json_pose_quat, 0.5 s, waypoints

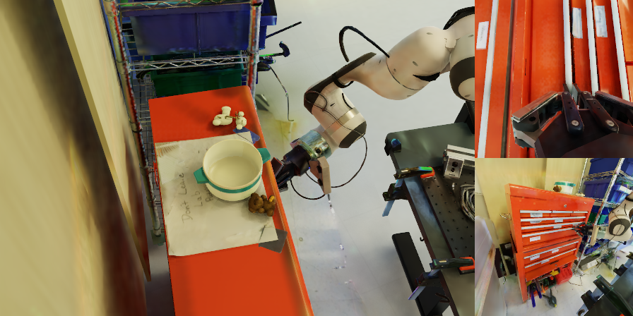R 737 -117 89, 84 52 -16, 18 1 98, 13. Camera 877 632 1296, -7 -58 -81, -99 11 0
{"arm": {"position": [0.737, -0.117, 0.089], "rotation": [0.291, 0.400, 0.648, 0.579], "gripper": 0.013}}

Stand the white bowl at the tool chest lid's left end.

{"arm": {"position": [0.711, -0.120, 0.090], "rotation": [0.291, 0.397, 0.651, 0.578], "gripper": 0.031}}
